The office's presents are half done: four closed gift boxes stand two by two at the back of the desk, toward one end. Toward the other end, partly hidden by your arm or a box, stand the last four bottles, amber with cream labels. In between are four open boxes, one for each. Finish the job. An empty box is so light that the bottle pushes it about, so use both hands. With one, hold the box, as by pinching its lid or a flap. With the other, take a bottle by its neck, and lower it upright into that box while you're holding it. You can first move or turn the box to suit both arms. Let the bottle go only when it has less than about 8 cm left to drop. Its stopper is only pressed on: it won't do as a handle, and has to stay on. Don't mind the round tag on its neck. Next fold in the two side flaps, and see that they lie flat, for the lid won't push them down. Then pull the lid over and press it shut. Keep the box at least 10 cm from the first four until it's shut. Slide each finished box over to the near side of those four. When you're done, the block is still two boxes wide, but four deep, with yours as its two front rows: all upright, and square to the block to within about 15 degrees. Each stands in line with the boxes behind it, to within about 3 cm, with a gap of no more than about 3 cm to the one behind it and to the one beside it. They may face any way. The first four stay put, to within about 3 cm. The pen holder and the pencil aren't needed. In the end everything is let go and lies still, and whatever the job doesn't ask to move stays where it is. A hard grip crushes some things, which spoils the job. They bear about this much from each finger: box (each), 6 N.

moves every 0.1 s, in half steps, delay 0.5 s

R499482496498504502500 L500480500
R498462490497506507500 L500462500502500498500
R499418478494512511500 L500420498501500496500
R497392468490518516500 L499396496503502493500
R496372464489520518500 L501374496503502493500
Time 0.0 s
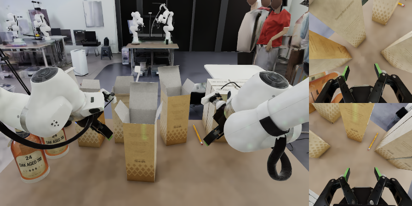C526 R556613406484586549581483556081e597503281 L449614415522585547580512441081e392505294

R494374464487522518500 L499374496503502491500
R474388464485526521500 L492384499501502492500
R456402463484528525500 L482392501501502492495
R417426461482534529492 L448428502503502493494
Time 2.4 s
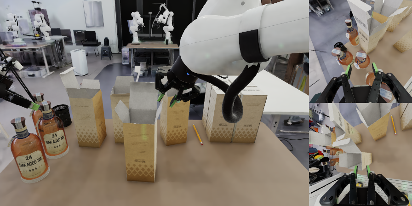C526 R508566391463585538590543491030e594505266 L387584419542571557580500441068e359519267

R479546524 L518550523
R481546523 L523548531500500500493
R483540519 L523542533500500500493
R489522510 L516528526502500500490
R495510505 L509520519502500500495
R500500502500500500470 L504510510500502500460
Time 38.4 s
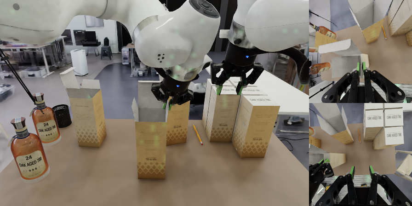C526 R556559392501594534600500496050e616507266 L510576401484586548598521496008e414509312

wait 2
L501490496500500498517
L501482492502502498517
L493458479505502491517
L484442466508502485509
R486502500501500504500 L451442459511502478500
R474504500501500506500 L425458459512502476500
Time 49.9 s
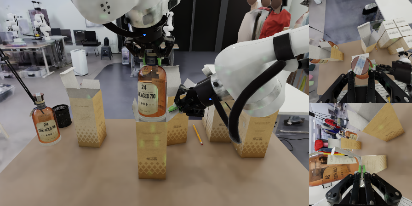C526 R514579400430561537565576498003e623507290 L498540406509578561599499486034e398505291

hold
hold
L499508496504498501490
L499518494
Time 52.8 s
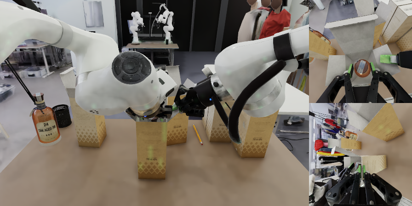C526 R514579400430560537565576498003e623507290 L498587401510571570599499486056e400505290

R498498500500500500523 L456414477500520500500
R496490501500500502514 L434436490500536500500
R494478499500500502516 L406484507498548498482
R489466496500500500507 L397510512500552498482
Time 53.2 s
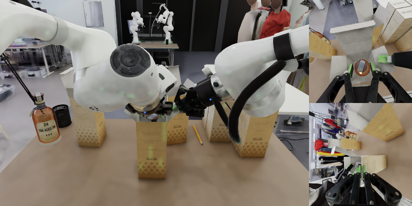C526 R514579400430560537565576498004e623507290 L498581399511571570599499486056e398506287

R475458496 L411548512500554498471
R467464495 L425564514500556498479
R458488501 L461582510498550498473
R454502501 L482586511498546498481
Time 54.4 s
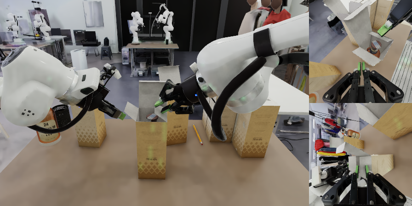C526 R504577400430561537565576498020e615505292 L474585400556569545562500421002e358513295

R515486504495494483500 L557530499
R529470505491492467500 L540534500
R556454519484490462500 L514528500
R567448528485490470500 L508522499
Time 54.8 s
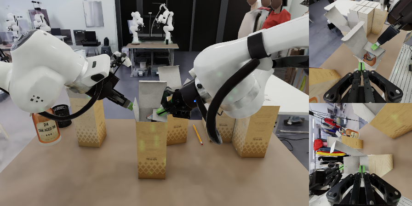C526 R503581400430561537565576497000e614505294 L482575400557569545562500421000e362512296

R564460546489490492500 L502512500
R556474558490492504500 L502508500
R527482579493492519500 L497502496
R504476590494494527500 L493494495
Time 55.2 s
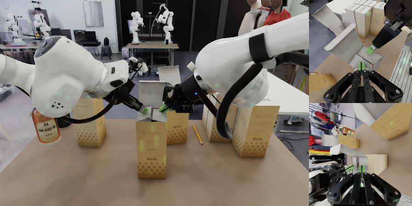C526 R507577401438572531575566498000e611504290 L492581400556569545562500421000e372508301

R488476591497494531500 L476468490
R489480585498494529500 L461442484
R491482556499496520500 L433442486
R495488531500498512500 L418458493e429534449
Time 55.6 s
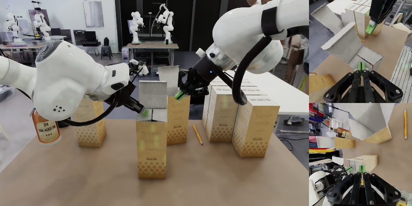C526 R521570411440577521578562497000e608504291 L492582400557569545562500421000e372508301

R495494507 L431478499e449526460
R500494502 L453486497
L483498497
L496502499
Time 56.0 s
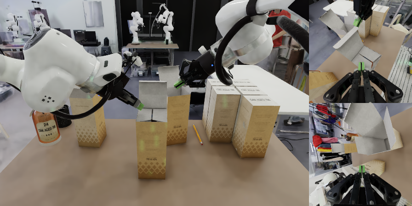C526 R520567429425564517564576497000e597505302 L486573399557569545562500421000e365510297

hold
hold
hold
hold
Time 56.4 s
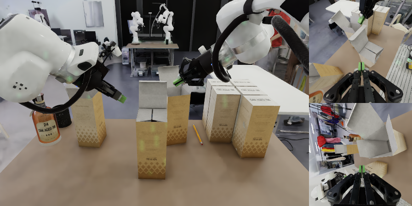C526 R520566431423561517562579497000e594506304 L474568398557569545562500421000e354516289

R486498498 L494498501496492499500
R471496495 L486496504495484495500
R442494489 L467492511492470489500
R423494486 L456490513487460484500
R427494463 L447488512485454482514
R446492444 L449486512485452480505
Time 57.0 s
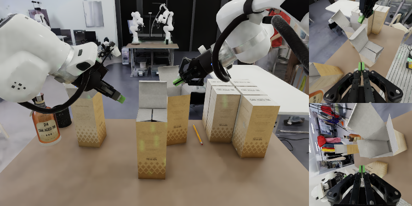C526 R519566431423561517561579498000e594506304 L474568398557569545562499422000e354516288

R478492414 L447488512485450482505
R494494400 L447488512485450482500
R502514398 L447488512485450480505
R499526405 L447488512485450480500
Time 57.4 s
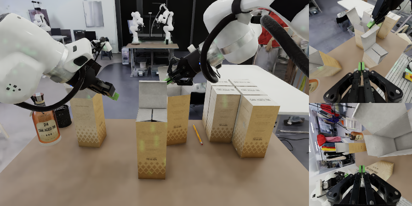C526 R506564428423561516562579498000e593506303 L467566401552568552579486440001e357516281

R499550419 L448490516485450480505
R501560431 L449490520483450482500
R503562453 L453494524483452482507
R499554470 L454496528483452480500
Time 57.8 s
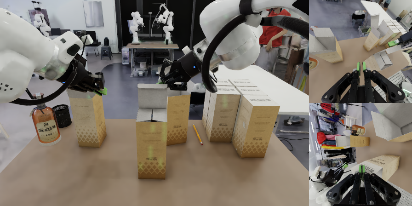C526 R501563410422561516561579498000e603504296 L456564404541568561591468475008e363516270

R498538486 L454498530485450480506
R499528496 L454496530485450482500e563488500
R500510500 L456496527483450482506
R500508500499500496500 L454496528483450480500
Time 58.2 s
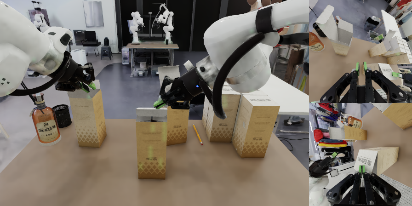C526 R501574395423561516562578497000e612504290 L445562408527570566587453513015e373516262

R491496493496502485500 L456498529483452480506
R484484488490504473500 L458498529485452480500
R467474471486506462500 L468510527485452480505
R478482477489506469500 L486508514491474491500
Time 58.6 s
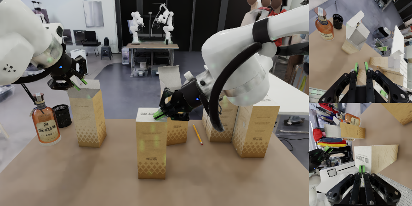C526 R500580392422560517561579497000e612504290 L435561414514575565567445549021e383513262

R471484468485508460500 L494514515491474491500
R458488454477510445516 L492516513490470487500
R439478437473512429516 L493522517490474489500
R441494449481516434528 L504512510495488495500
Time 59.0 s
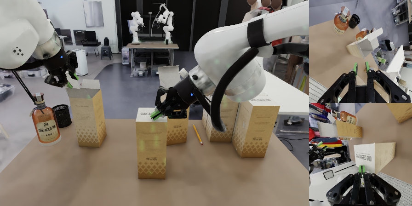C526 R497578389431571514570571493000e609504289 L425562420503581559535444575027e392510267

R456514466491516441518
R470556491513520451525 L497496496
R479582509530524459515 L497498496
R492614524545524464524
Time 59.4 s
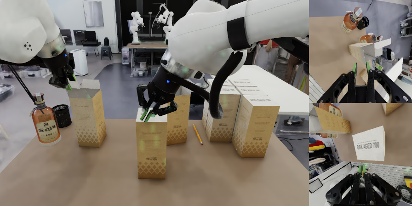C526 R489576379460591506589541480008e598504289 L423565424498585553513448584031e397509272

R494620527550524468517
R495622533552522469519
R493620533552522467511
R499614535552524467521
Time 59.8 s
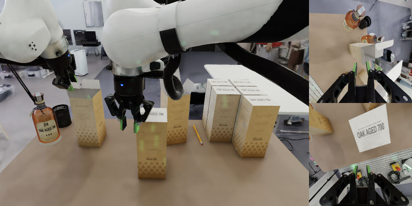C526 R481583373500600508594502466035e578507299 L423566424498586552510449585031e398508274

R505608534553526465512
R516596536552524467516
R522586537550522468507
R519560527537516476505
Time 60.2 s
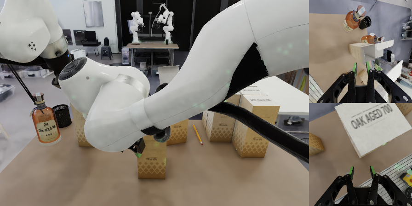C526 R481609379529588539586494449060e564514303 L423566424497586552510449585031e398508274

R509538517524512484500
R501506506510506496500
R498496502
hold
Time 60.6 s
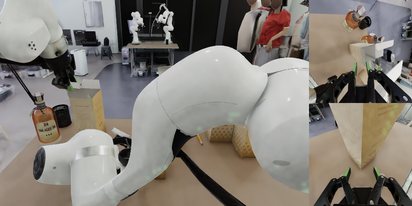C526 R485632386557557559574496432079e542531307 L423566424497586552510449585031e398508274

hold
R500504500
hold
hold
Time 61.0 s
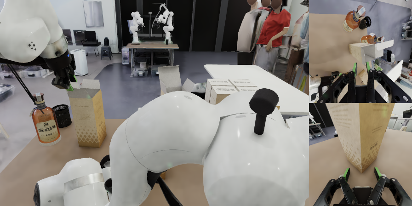C526 R487639389567541562568500427081e532544307 L423566424497586552510449585031e398508274

hold
hold
hold
hold
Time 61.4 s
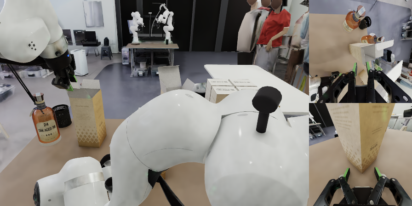C526 R487639389566542562568500427081e532543307 L423566424497586552510449585031e398508274

R507500505 L499508506
R514500512 L500518510
R526500524 L500536524
R533498531 L501546532
R537500527 L499546533
R535500517 L498538529
R544500509 L498538512
R556500507502498500500 L497542507
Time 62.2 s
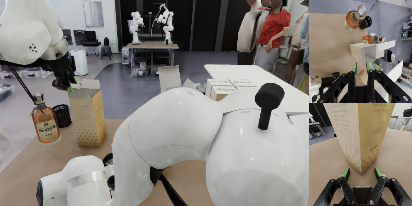C526 R489639390567542561568500427081e533542308 L423569425497586551510449586031e398508275

R568500509 L497538496494498501500
R574500508500496500500 L501494508
R576500508 L500494500500498500483
R576498508502496500500 L500500500500498500483
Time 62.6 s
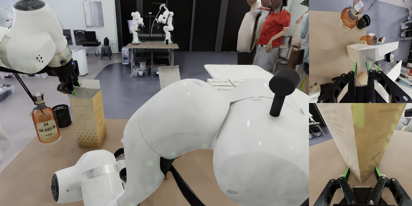C526 R496639395566543562568500427081e537538309 L423573431498584554510447584031e399506281

R576500506 L500500502500500500473
R576502506 L500500502500500500481
R578502508500498500500 L500500502500500500489
R577500510
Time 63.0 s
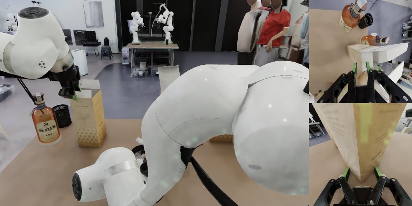C526 R509639396565543563569499428081e543531309 L423578431498586552510449585029e399506283

R576500508
R576500508500498500500
R574500508
R578502508
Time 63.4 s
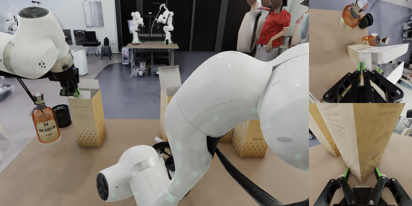C526 R525639397564542564571500429081e550524309 L423578431498586552509449585001e399506283

R577502510502498500500
R575502510
R564500522
R554500534
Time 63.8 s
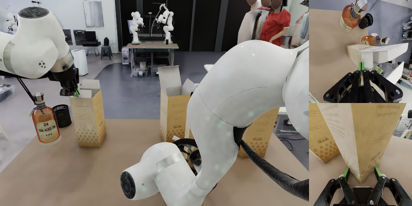C526 R540638399563542565572499430081e557519309 L423578431497586552509449585000e399506283

R537500557
R529500568
R522500575500498500500
R522502573
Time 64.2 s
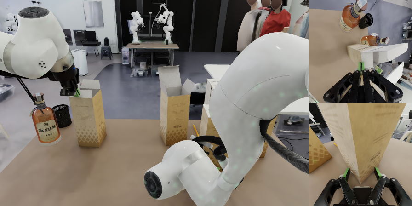C526 R555638401563542566572500431081e564515309 L423578431497586552509449585000e399506283

R525502557
R530502546
R533500531
R536500523
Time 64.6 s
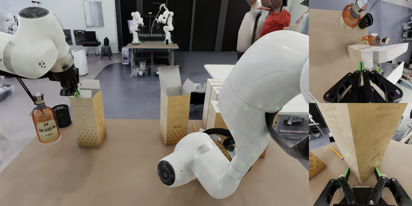C526 R563638411563542565572500431081e566515312 L423578431497586552509449585000e399506283

R527500514
R518500509
R511500504
R509500505
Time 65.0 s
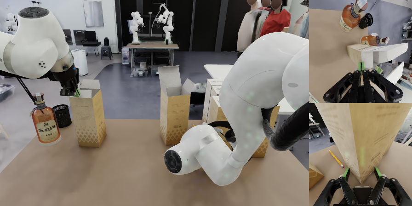C526 R568638421562542566573500431081e566517316 L423578431497586552509449585000e399506283

R505500503
R505500503
R505500503
R505500503
